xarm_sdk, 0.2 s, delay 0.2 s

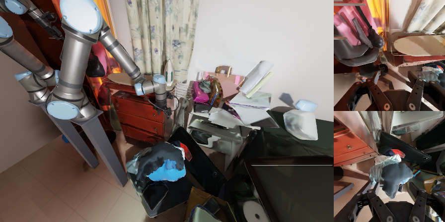R 289 -735 -70, 4 -8 -100, -24 -97 6, 88. L 374 324 411, 45 -3 -89, 0 -100 4, 87. Camera -313 -1048 492, 72 34 -60, 42 -91 -1
right.set_servo_cartesian([288.8, -735.3, -69.6, 176.3, -3.3, -13.5])
right.set_gripper_position(850)
left.set_servo_cartesian([374.0, 324.5, 411.3, 177.7, -26.9, 1.2])
left.set_gripper_position(847)

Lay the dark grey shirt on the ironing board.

right.set_servo_cartesian([171.5, -751.3, -173.1, 179.4, -0.2, -16.3])
